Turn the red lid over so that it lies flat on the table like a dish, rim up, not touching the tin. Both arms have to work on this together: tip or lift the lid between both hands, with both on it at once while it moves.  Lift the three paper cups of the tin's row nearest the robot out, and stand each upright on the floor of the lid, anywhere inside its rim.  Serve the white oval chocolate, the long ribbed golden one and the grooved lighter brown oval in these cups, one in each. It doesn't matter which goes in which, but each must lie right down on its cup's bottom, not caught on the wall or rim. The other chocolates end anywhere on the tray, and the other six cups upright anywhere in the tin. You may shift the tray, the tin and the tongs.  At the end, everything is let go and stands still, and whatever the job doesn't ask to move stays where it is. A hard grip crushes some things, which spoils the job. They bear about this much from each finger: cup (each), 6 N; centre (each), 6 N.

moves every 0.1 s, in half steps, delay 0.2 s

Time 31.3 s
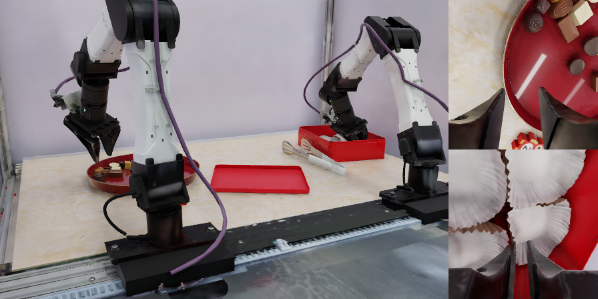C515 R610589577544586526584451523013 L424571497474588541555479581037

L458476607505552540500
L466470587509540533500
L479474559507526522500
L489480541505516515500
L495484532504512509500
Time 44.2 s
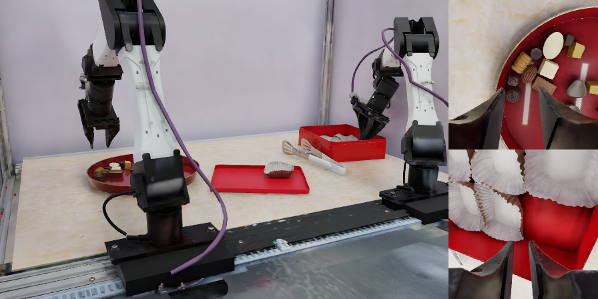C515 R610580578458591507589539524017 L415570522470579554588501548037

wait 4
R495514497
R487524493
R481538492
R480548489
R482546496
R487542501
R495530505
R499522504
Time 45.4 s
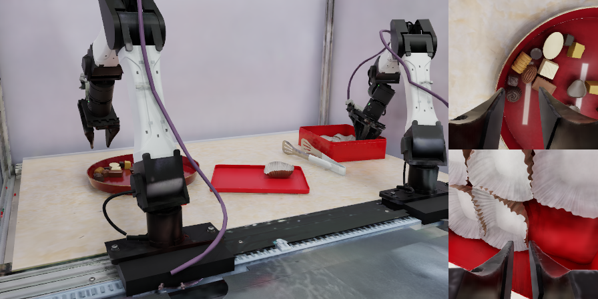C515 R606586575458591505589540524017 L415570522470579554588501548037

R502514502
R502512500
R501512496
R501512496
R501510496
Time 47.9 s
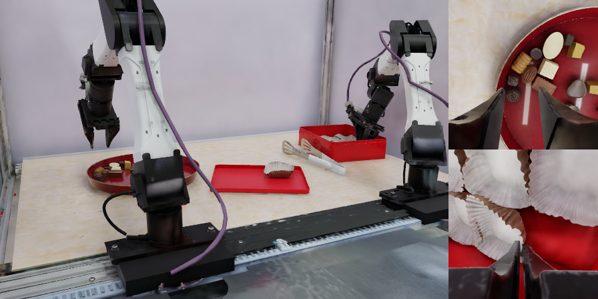C515 R606586576458591506589539524003 L415570522470579554588501548037

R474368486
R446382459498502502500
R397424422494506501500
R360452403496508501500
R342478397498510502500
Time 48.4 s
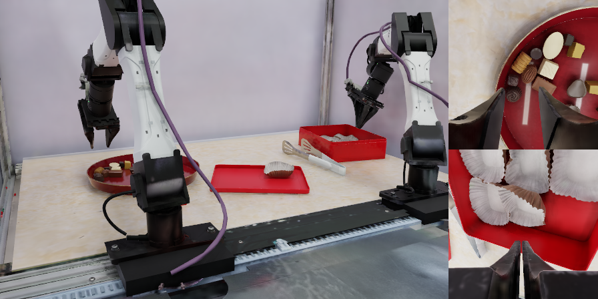C515 R603568578459591508589538525003 L415570522470579554588501548037

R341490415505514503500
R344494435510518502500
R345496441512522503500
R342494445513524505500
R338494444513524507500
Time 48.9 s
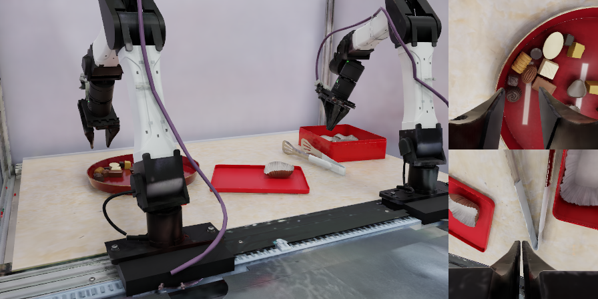C515 R572566554460592501589539523003 L415570522470579554588501548037

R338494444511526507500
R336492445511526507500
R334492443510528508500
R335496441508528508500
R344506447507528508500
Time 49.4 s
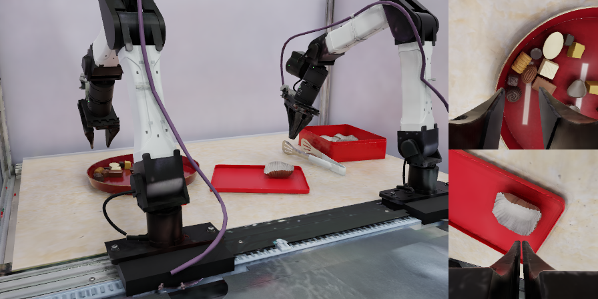C515 R542568535461592504590538521003 L415570522470579554588501548037

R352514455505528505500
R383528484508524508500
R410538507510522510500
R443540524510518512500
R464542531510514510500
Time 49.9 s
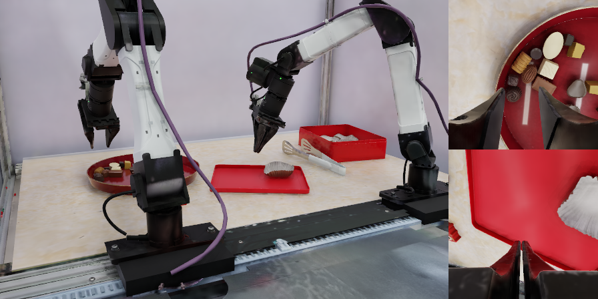C515 R518574519463593505592536515003 L415570522470579554588501548037

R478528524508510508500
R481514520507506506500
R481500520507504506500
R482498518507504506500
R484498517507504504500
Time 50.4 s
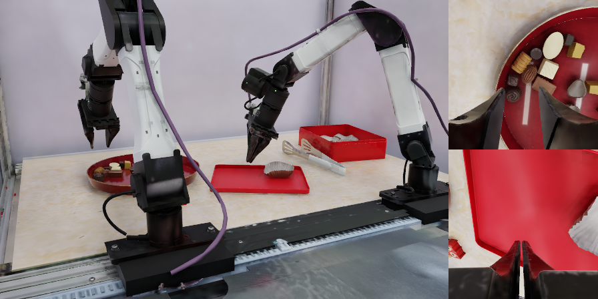C515 R514580520461592509592538510003 L415570522470579554588501548037

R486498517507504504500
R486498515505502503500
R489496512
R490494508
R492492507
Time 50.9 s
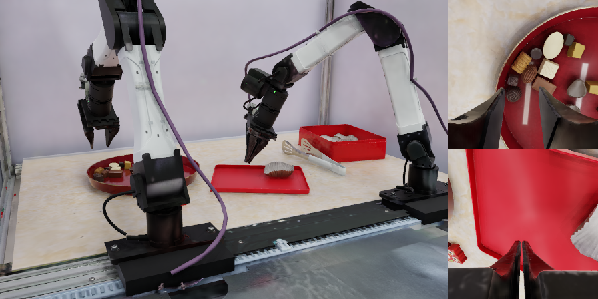C515 R513581521461591511592539510003 L415570522470579554588501548037

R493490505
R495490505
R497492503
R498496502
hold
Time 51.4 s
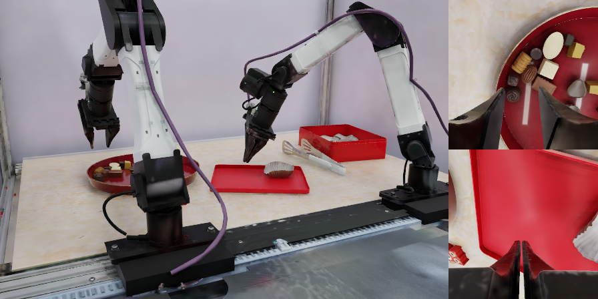C515 R512581522460591512591539510003 L415570522470579554588501548037

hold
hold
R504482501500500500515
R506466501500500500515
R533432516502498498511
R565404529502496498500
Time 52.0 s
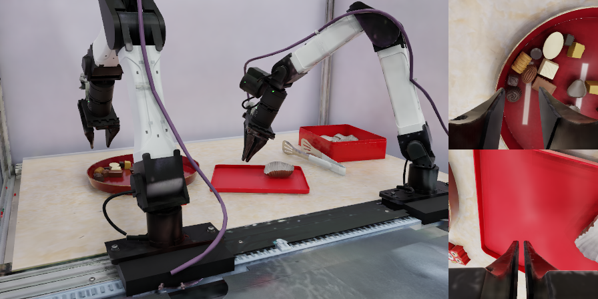C515 R512580522459590513591540510006 L415570522470579554588501548037

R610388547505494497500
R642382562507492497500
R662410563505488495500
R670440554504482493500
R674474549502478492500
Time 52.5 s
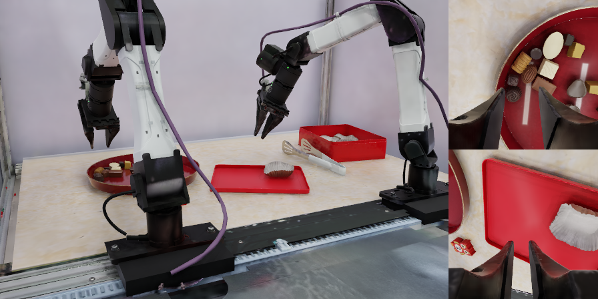C515 R521566532458589517591541509017 L415570522470579554588501548037

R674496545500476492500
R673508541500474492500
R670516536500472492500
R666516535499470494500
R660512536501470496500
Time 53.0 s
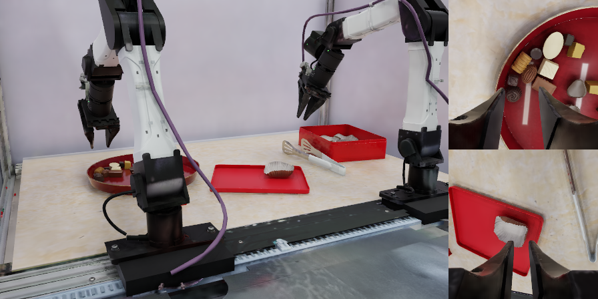C515 R554556551460589524592538511017 L415570522470579554588501548037

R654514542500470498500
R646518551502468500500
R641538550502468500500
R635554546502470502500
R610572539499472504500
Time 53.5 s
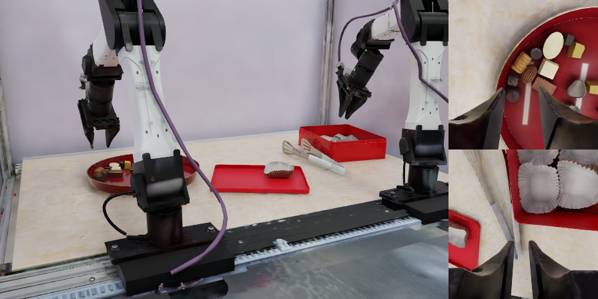C515 R592558568464590526593532517017 L415570522470579554588501548037

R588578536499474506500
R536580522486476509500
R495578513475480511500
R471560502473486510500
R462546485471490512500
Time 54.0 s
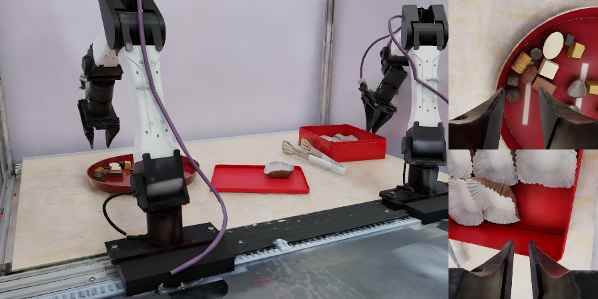C515 R615573578464591521592531524017 L415570522470579554588501548037

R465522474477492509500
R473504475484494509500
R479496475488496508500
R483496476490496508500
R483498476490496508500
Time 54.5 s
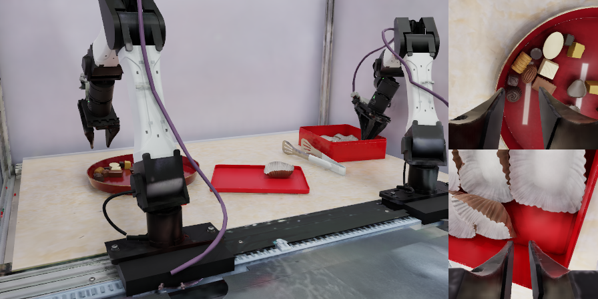C515 R612581580462592511591535524017 L415570522470579554588501548037

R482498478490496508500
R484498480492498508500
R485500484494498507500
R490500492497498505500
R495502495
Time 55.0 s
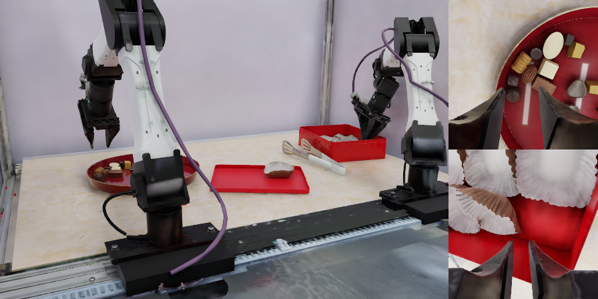C515 R611580578460591508590537523017 L415570522470579554588501548037

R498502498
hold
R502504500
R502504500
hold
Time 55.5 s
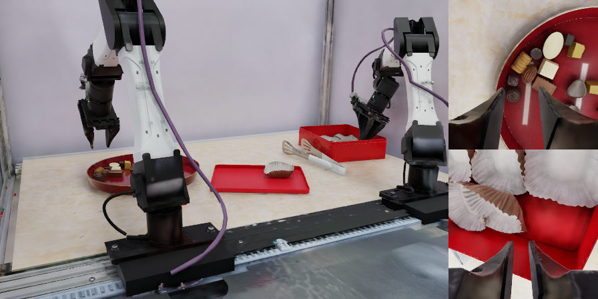C515 R610580577458591507589539524017 L415570522470579554588501548037

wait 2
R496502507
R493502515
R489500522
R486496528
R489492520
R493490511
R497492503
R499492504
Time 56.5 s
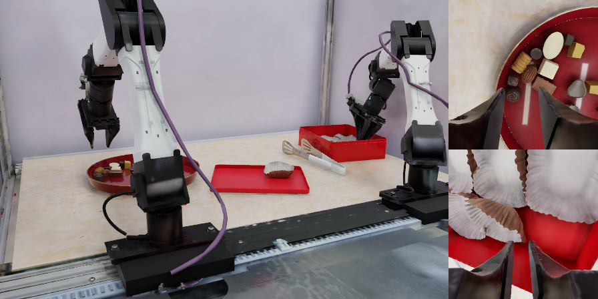C515 R608582580458591506588539526017 L415570522470579554588501548037

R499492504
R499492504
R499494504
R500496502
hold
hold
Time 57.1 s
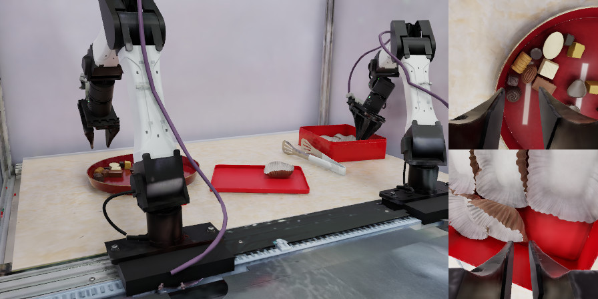C515 R608581581458591507589539524017 L415570522470579554588501548037

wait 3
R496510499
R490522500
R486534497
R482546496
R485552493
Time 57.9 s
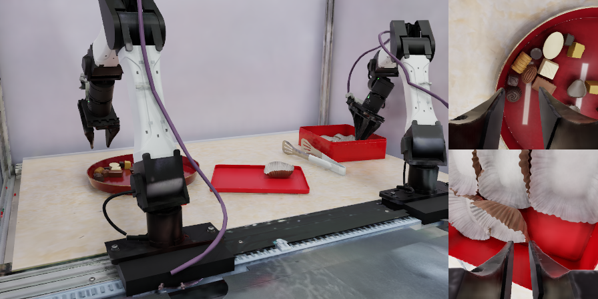C515 R607581581458591506589539524017 L415570522470579554588501548037

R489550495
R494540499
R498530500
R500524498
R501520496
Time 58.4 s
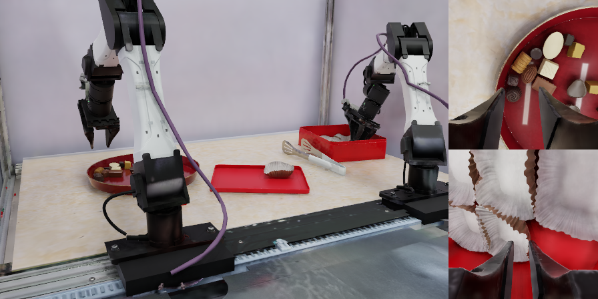C515 R604586580458591506589539524017 L415570522470579554588501548037

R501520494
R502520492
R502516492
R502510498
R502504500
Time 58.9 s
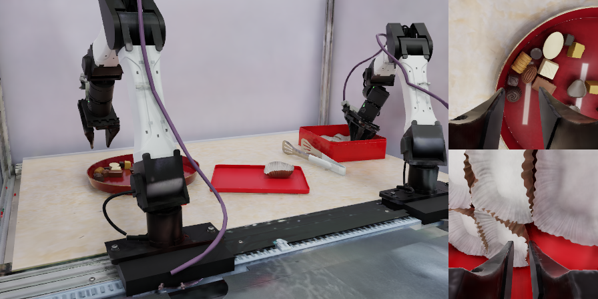C515 R604588580458591506589539524017 L415570522470579554588501548037

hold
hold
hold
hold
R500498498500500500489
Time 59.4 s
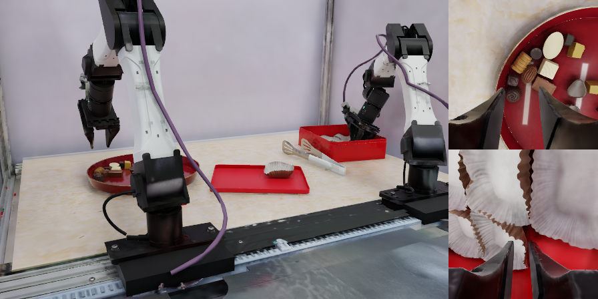C515 R604589580459591507589539524017 L415570522470579554588501548037

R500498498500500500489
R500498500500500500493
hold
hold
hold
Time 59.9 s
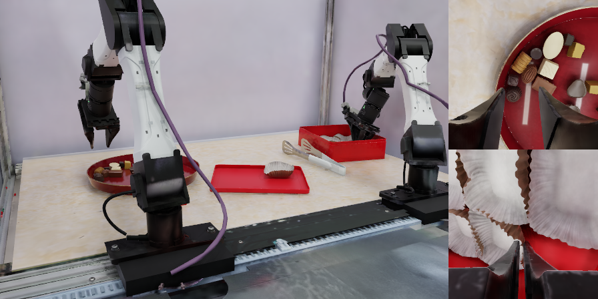C515 R604589580459591507589539524004 L415570522470579554588501548038

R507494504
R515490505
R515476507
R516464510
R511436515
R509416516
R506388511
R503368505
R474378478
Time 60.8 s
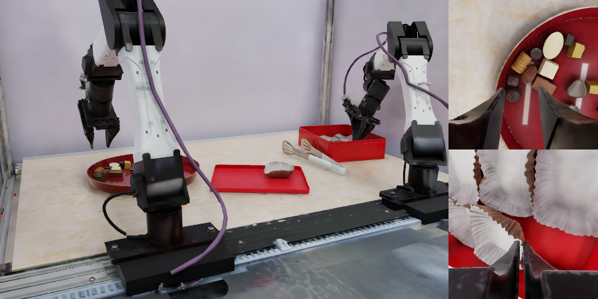C515 R605581583459591508589538524004 L415570522470579554588501548038

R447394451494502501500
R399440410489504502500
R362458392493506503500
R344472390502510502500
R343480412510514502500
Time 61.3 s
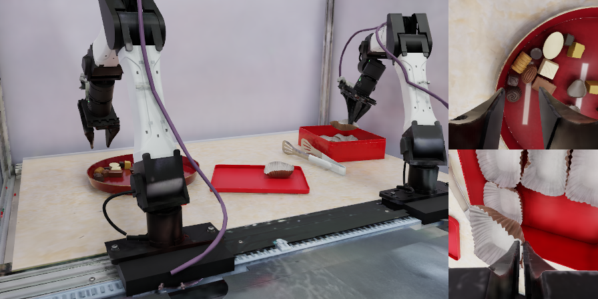C515 R599567581459591506589539524004 L415570522470579554588501548038

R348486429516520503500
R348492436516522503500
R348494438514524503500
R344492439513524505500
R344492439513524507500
